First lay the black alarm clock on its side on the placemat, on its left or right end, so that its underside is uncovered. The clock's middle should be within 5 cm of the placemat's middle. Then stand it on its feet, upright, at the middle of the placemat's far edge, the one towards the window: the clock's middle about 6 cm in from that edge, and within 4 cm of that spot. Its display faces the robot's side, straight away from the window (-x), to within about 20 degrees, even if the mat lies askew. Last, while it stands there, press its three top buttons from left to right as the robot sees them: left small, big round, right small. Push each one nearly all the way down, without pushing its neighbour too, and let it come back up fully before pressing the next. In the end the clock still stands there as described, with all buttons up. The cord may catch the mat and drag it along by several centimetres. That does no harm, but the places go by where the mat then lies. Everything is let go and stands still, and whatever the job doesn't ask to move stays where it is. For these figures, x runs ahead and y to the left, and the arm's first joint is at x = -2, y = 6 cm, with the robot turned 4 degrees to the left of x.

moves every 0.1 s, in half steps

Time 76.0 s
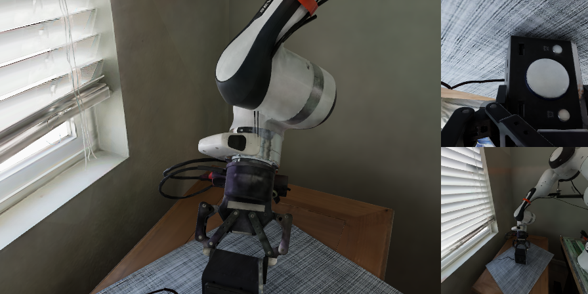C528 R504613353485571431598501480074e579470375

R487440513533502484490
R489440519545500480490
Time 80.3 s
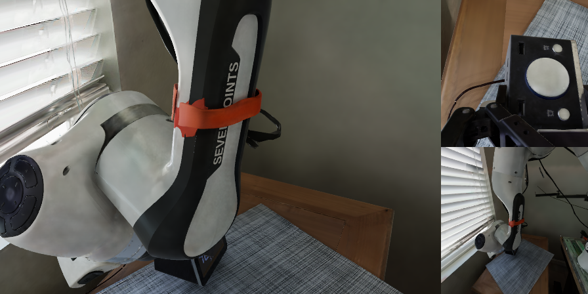C528 R486610372535570563592489462074e521462316

R494532500498494498490
R494532500
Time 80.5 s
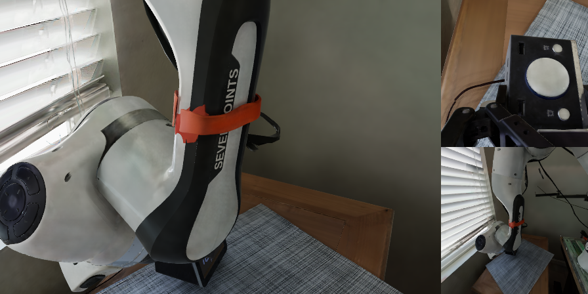C528 R486612372535569564592488463074e520463316

R494532498
R494528498
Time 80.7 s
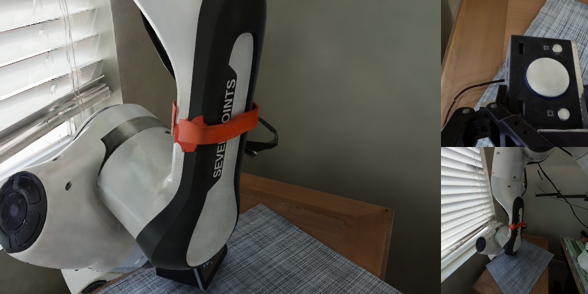C528 R486613372535569564592487463074e519465316

R494526496
R494520496496498504514
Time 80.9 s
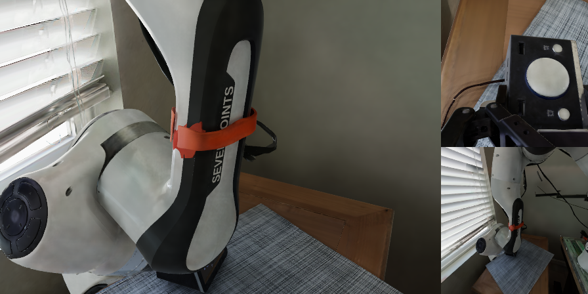C528 R486615372535568564592487463074e519466316

R494516496496498504514
R494512496496498504514
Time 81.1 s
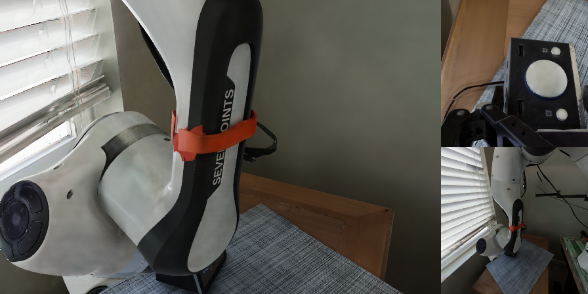C528 R486615372535568564592488464084e518466316

R494510496496498504508
R496512496
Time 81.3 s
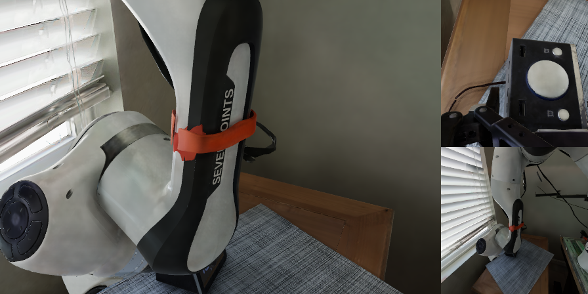C528 R485615373534569564593488464087e518466316

R498512494
R500510496
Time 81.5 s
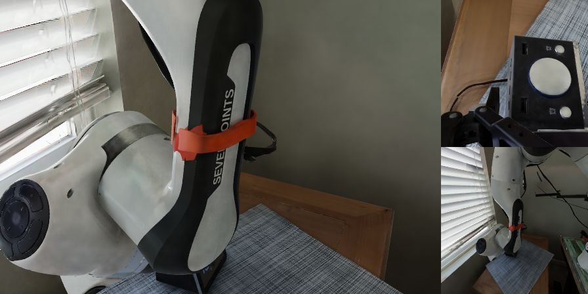C528 R485616372533569564593488464087e518466316

R502508498
R504506498
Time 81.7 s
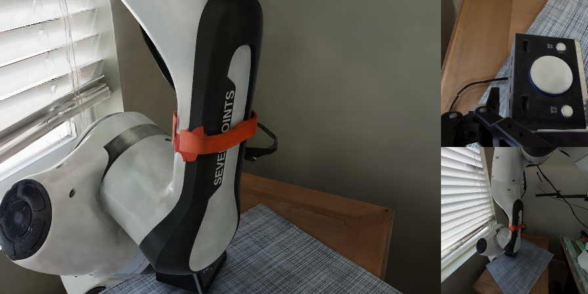C528 R485616372533570564593489465087e518466316

R504502498
hold
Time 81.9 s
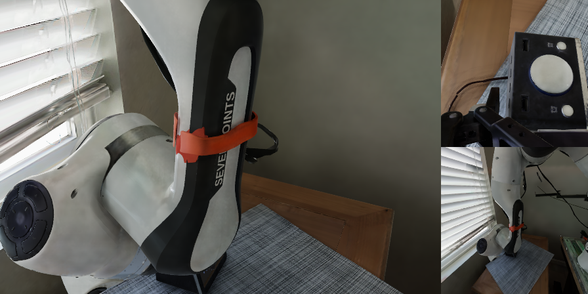C528 R485617372533570563593489465087e518466317

R510482492486502507500
R517466485475504515500
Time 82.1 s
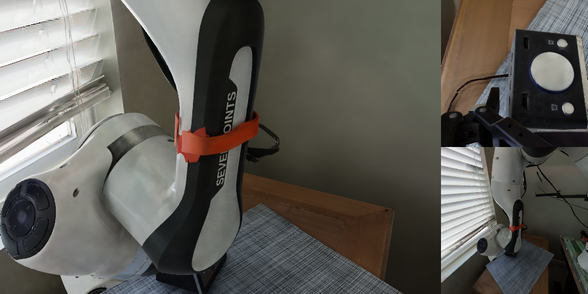C528 R485617371531572562593489465087e519466317

R517442479463508520500
R515420477457508524500
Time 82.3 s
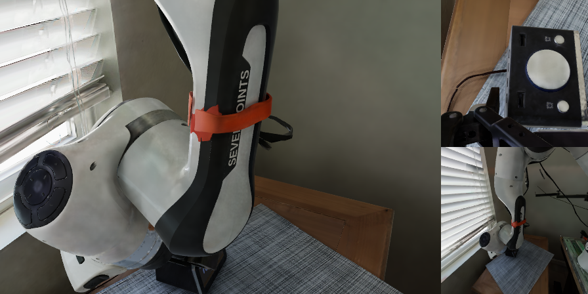C528 R485617371529577557593492464087e520463319

R509412472453508524500
R506414464451506524500
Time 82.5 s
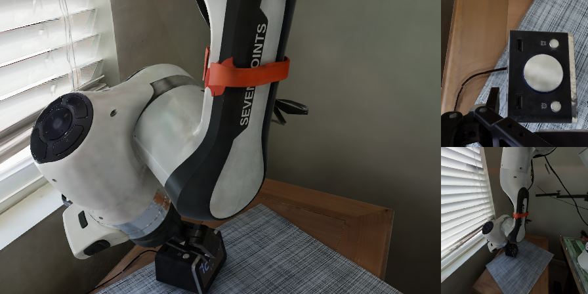C528 R484611369523586545592495462087e528456323

R508430462451504522460
R508444464451504522460
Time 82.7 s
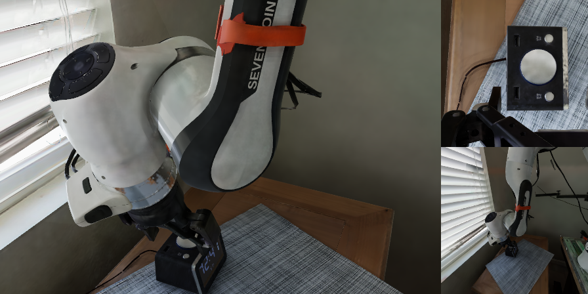C528 R484608368519591537592496461084e532451326

R509458470453502522460
R507468478453502524460
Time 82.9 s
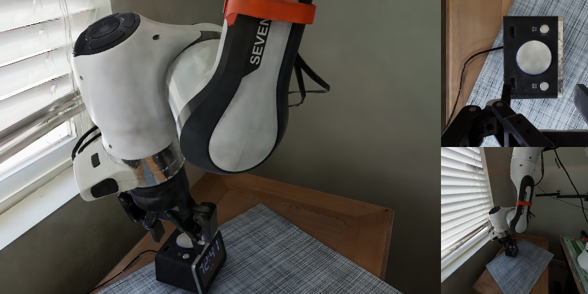C528 R484605365513597523591497459061e538448331

R507474486453502526460
R506478490455502526460
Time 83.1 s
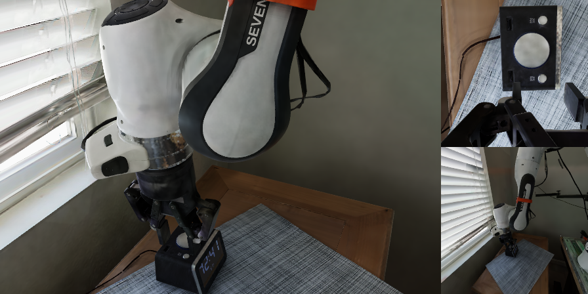C528 R484604364507599510591498458043e543447336

R506480496469500518460
R504482498482498511462
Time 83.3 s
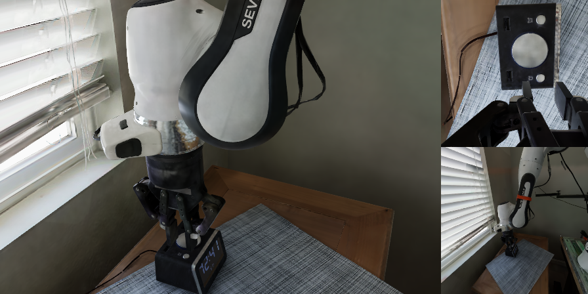C528 R485604365502600503590499456025e547447340

R500486492492496506471
R495486486494494504480
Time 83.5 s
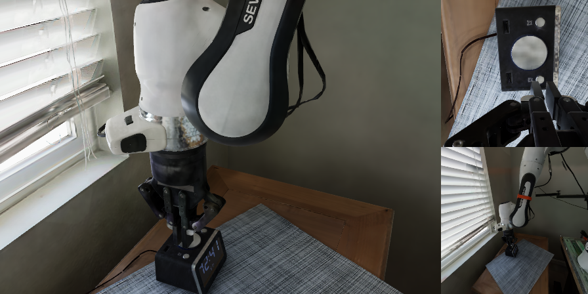C528 R485604365501600502590500456011e548447342

R497488486496494502489
R500486494
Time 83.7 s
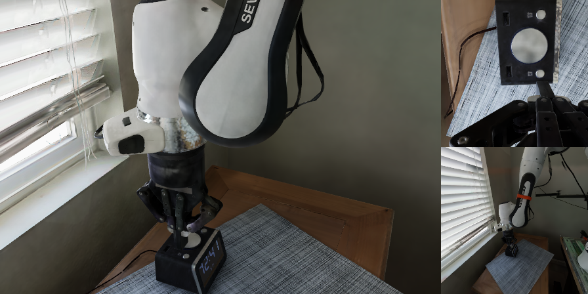C528 R484604363500600500590500457000e548447341

R502488500
R504488504
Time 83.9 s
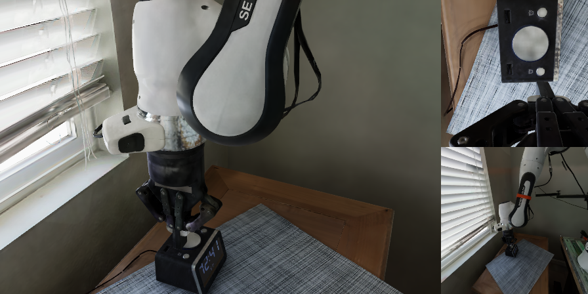C528 R484603363500600500591500458000e548446341

R504492504
R504494502
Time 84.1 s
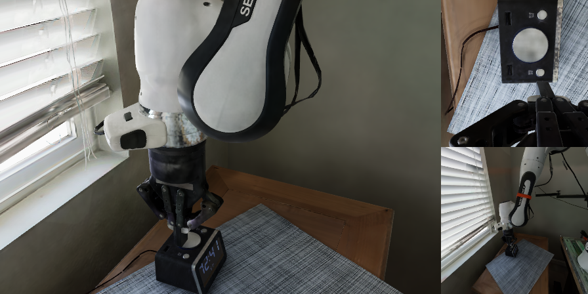C528 R485602363500600500591500459000e549446341

hold
hold
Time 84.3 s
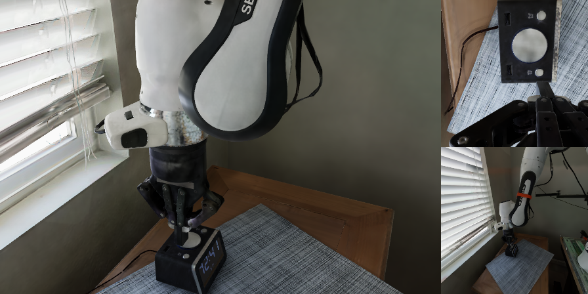C528 R485602363500600500591500459000e549446341

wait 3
R502522504
R502540506500496498500
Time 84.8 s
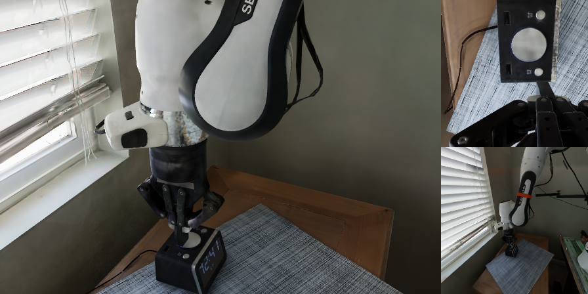C528 R485602363500600500591500459000e549446341

R500548506
R498550506
